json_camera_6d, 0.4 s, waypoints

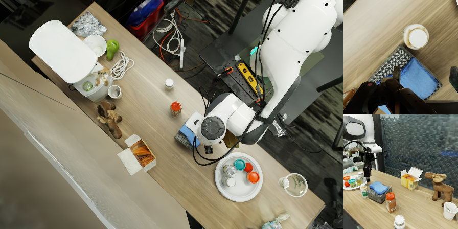R 145 97 1030, 9 17 98, 8 98 -18, 63. Camera 1165, 0 -19 -98
{"arm": {"position": [0.145, 0.097, 1.030], "rotation": [0.993, -0.093, -0.075, 0.078, 0.980, -0.182], "gripper": 0.063}}

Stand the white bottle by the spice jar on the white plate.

{"arm": {"position": [0.056, -0.049, 1.052], "rotation": [0.986, -0.094, -0.140, 0.066, 0.979, -0.193], "gripper": 0.063}}
